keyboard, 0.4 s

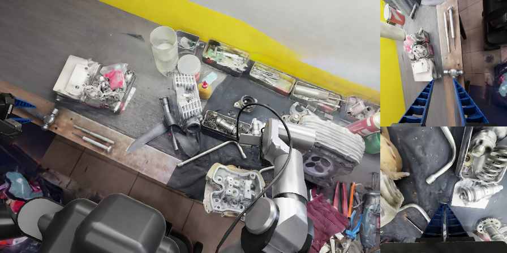R 268 988 190, 1 100 1, 19 -1 98, 4. L -531 868 300, 48 84 25, -44 48 -76, 45. Camera 1004, 0 96 28, 100 0 0

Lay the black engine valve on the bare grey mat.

R> a11 r2 s3 e2 x4
